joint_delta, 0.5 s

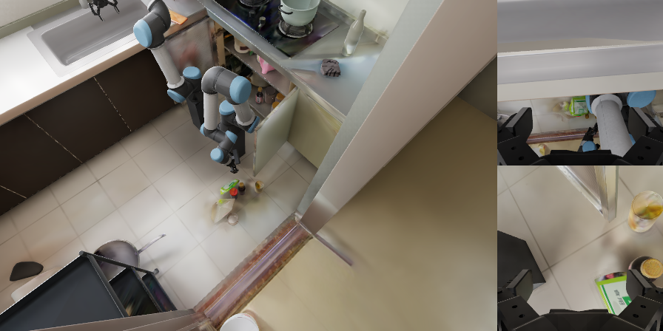R joints -164 -74 152 -144 -81 -134, -136 -404 -128, 43 -3 -90, -49 -85 -20, 85. L joints -255 -76 39 -26 -86 17, -247 527 496, 5 -46 -89, 100 -4 8, 85. Camera -623 -1073 1486, 30 33 -89, 75 -66 0

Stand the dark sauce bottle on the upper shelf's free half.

R525720482193559652500
